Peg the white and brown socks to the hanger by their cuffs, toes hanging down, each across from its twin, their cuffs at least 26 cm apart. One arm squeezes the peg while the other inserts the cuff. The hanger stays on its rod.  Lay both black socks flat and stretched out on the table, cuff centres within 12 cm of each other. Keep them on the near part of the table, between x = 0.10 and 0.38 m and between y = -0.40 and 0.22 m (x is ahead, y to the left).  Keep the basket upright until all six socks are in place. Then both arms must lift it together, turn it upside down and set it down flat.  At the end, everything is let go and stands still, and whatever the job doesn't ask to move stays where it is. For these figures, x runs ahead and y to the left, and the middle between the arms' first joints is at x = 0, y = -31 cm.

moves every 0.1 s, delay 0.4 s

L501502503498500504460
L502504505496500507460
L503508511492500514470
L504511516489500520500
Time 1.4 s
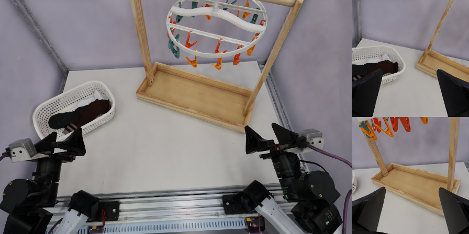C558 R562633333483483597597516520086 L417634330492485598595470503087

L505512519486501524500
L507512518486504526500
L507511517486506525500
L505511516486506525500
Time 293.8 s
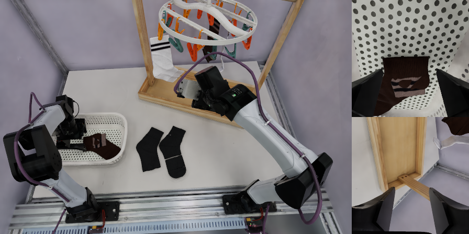C558 R536656377493569572522431569055 L391715358477597494479501598085

R520529475480504515500
R519527478480504514500
R519528485481503510500
R519532492480501507500
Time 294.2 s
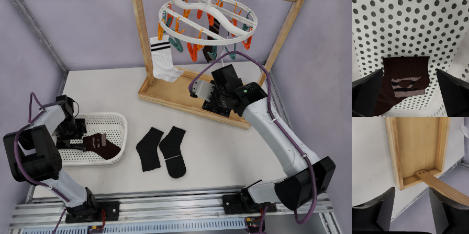C558 R546667373488581557532449580055 L391715358477597494479501598085

R521537501480499502500
R524538507481497499500
R519525508487496498500
R520520512490494496500
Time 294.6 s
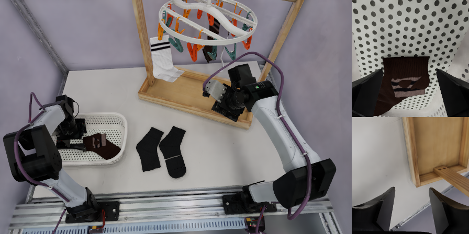C558 R553675369481588543543468584055 L391715358477597494479501598085

R521518514491493495500
R524520516490493494500
R521516510491495495500
R519514506492495495500
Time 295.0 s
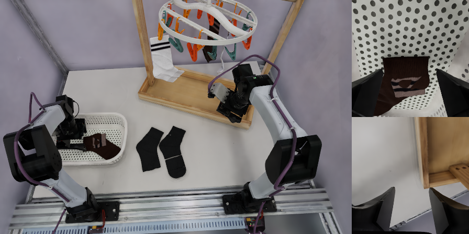C558 R560688370482595525543485589055 L391715358477597494479501598085

R518509503494495495500
R519508504494496495500
R519510503494497495500
R517508501494497495500
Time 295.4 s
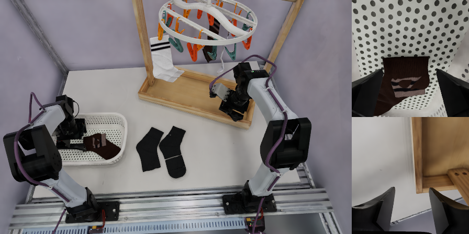C558 R564695375485597517539491592055 L391715358477597494479501598085

R515505500495497496500
R514503500496497496500
R514502499496498496500
R514503499495498496500
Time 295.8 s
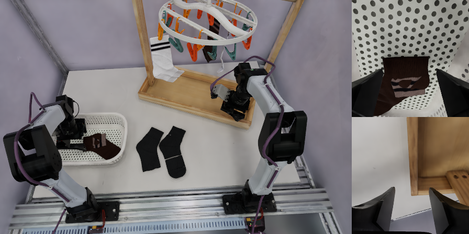C558 R567699378486598512536494593055 L391715358477597494479501598085

R514503499495498496500
R512501498496499497500
R511499496497499497500
R509496495498499498500
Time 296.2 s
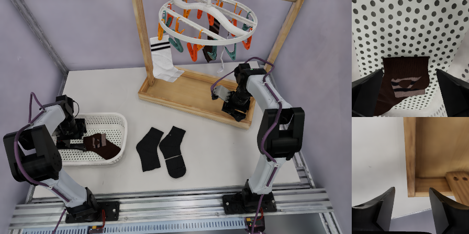C558 R569702379488599508533496594055 L391715358477597494479501598085

R508496495498499498500
R508496495498500498500
R508496495497500498500
R507496495498500498500
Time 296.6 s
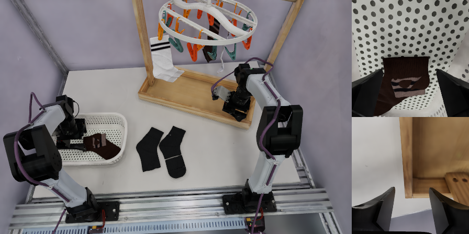C558 R571704380489599507532497595055 L391715357477597494479501598085

R505496497
R502498498
hold
hold
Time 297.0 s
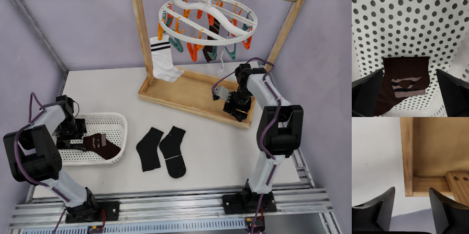C558 R571703379490599506532498595055 L391715357477597494479502598085

hold
hold
hold
R500506500500500500490 L500501499
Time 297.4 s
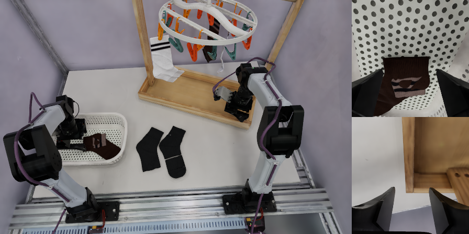C558 R573702378491600504532499595055 L391715357477597494479502598085

R501511498499501499490 L500501499
R503521496498501498492 L501503498499499499500
R504529495497501497500 L500502499
R503530494496501498500 L501502499
R502529496497501498500 L501503498500498499500
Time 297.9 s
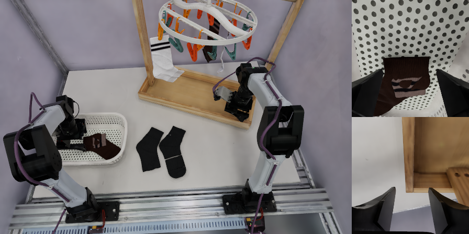C558 R573702378492600504532499595049 L391715357477597493479502598085

R501526498 L502503498
R500524498 L502503499
R500520498
R499519498
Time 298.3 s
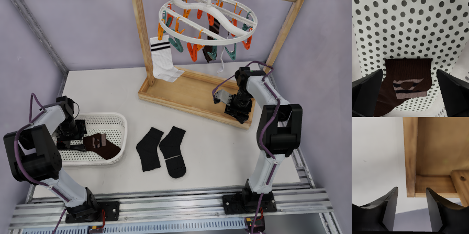C558 R574707377494600502532500595045 L391716356477597492479503598085

R499518497 L501499502
R499519496 L501499502
R499520496
R499521496
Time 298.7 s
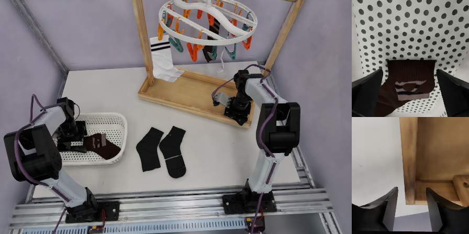C558 R574711378494600502532500595045 L391717355478597491478504598085

R499518496
R499515496
R499511496
R499510495
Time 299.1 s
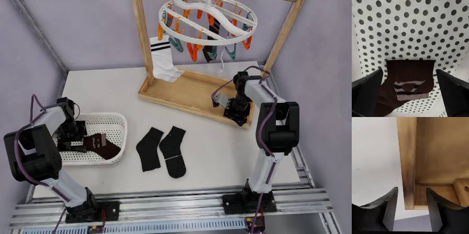C558 R574714378494600503532499595045 L391717356478597492478503597085

R499510494
R499510494
R499509495
R499506497
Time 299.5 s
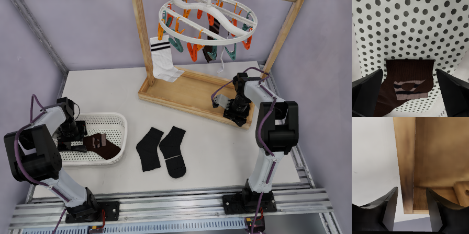C558 R574715378494600503532499595045 L392717356478597492477503597085

R500503499
hold
hold
hold
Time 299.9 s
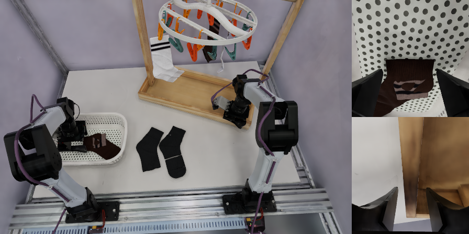C558 R574717377495600502532500595045 L392717356478597492477503597085

hold
R500499500500501500460 L500500500
R500499500500501500460 L500501500
R500499500500500500466 L500503500
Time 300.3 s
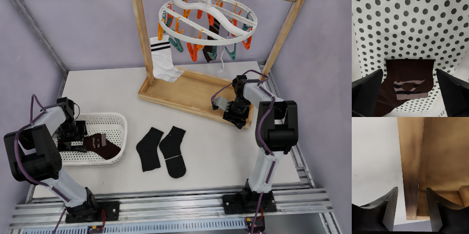C558 R574718377495600502532500595045 L392717356478597492477503597085

R500499500500500500485 L499504500
R500499500500500500485 L499505501
R500499500500500500485 L499505501
R499499499 L499505502
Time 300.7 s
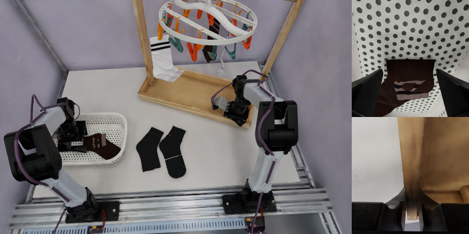C558 R574718377495600501533500594016 L392717356478597492477503597085

R497499498 L499506501
R495499495500501500490 L500505501
R494499493500502500490 L500505501
R492499491 L500504501
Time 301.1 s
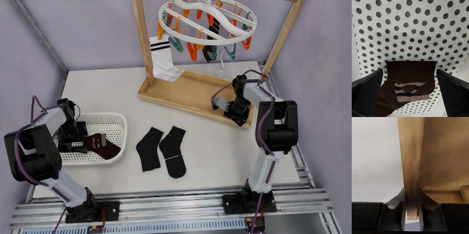C558 R574718377495600502533500594016 L392718355478597492477503597085

R490499488499503501490 L500503501
R488499486499504501490 L500503500
R486499484498504502490 L500503500
R486499484498504502490 L500503500
